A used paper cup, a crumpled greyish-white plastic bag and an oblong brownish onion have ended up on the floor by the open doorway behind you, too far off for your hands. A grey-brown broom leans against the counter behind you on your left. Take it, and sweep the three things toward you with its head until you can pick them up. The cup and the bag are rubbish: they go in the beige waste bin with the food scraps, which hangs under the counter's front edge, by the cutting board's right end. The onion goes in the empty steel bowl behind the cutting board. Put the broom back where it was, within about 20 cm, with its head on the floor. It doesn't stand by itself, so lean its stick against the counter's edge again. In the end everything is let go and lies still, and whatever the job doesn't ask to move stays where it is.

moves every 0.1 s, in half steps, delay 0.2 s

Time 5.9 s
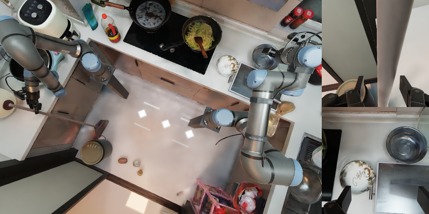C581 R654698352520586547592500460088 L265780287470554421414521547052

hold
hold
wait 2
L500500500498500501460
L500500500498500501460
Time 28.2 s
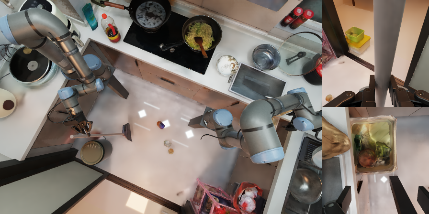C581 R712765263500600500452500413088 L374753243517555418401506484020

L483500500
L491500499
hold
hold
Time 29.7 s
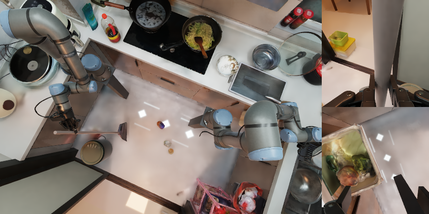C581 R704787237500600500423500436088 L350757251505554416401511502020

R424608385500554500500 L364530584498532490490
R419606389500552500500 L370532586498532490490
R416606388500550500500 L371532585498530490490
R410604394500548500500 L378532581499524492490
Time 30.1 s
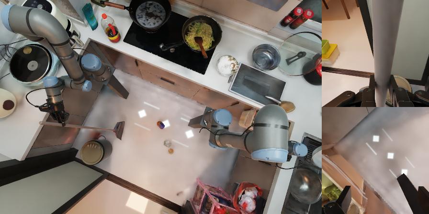C581 R691806216500600500406500466088 L325762266491554416404518522020

R407604396500546500500 L379532578498522494490
R400602400501546502500 L380530569499520496490
R397602405500546500500 L381530565499518496490
R389600413500546500500 L388528554499514498490
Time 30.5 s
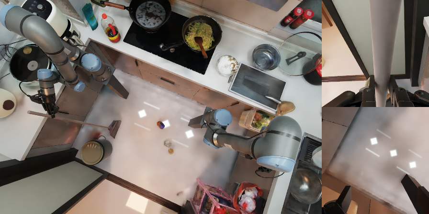C581 R672827194500600500400500499088 L300768281480554418410522537020

R385600418500546500500 L396530548499512498490
R378602428501546502500 L409528537500510500490
R375602433500546500500 L419528534499508498490
R371602443500546500500 L435526526
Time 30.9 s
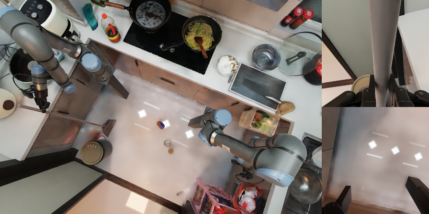C581 R654843181500600500403500525088 L283773289474554420413523543020

R370600447500546500500 L444526522499504498490
R368602459500546500500 L461522514
R364600465500546500500 L472520510
R361600476500546500500 L482514504
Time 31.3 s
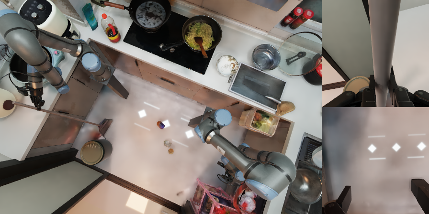C581 R630862171500600500414500552087 L272777293472554420414524546020

R361600481500546500500 L487514505
R361602493500544500500 L490508502
R360602500500544500500 L494506502
R359600511500546500500 L498502501
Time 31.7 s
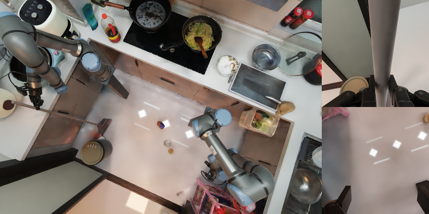C581 R605880167500600500433500574088 L269779294472554420414524546020

R359600517500546500500
R363600527500546500500
R366600534500546500500
R367600544500546500500
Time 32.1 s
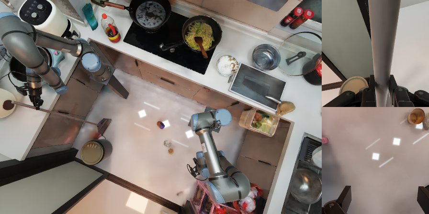C581 R579899169500600500457500590088 L269779294472553420414524546020

R367602551500546500500
R373600561500544500500
R377600566500546500500
R383600575500546500500
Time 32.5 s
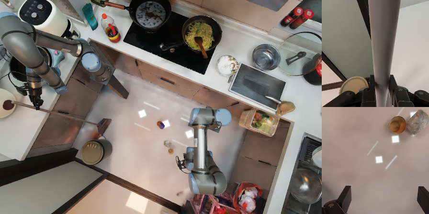C581 R554917178500600500485500599088 L269779294472553420414524546020

R385602580500546500500
R391602591502546499500
R397600597502544499500
R411602594502542499500
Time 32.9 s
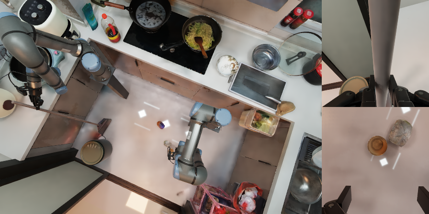C581 R531938194500600500518500598087 L269780294472553420414524546020

R422604588500538500500
R447610564500528500500
R466614547500518500500
R489610523500508500500
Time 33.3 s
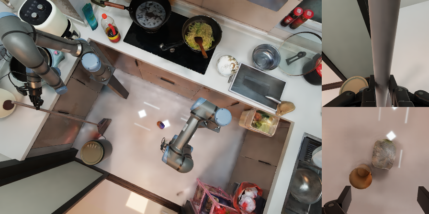C581 R517957208500600500538500592088 L269780294472553420414524546020

R496602512
R501572504
R501550502
R503520501
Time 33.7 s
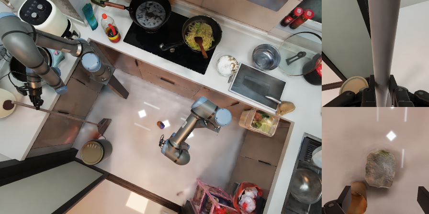C581 R516974210500600500541500591088 L269780294472553420414524546020

R503510501
hold
hold
hold
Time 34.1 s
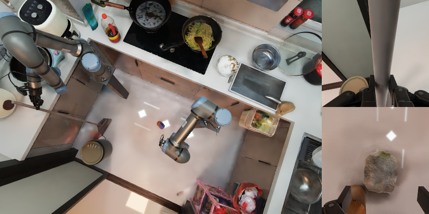C581 R516976210500600500541500591088 L269780294472553420414524546020

R503512501500504500500 L500500500500500500540
R504524499500510500500 L500500500500500500540
R504546499500516500500 L500500500500500500540
R506562498502518499500 L498502501500500500540
R504570501502512499500 L498502501500500500540
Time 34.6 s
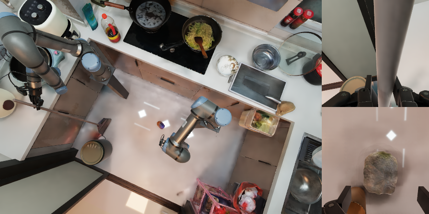C581 R517980210500600500546500589088 L269780294472553420414524546042

R502570499 L500500500500500500532
R500566500 L501496504501500502520
R501564502 L503494509501500502507
R501548502 L512486527
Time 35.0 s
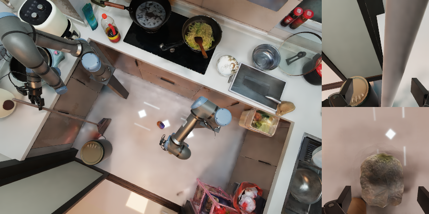C581 R517993210500600500550499587088 L269780295472553420414524546087

R501534502 L517480541
R501516502 L522462556
R501506502 L522452560
L518426566
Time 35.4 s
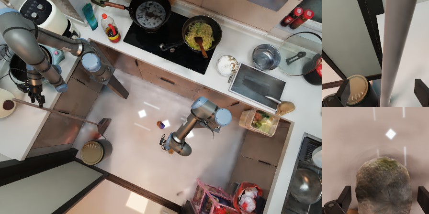C581 R517999210500600501550499587088 L272776301472554420414523546087

L513410564
L508390563
L506384562
L503388556
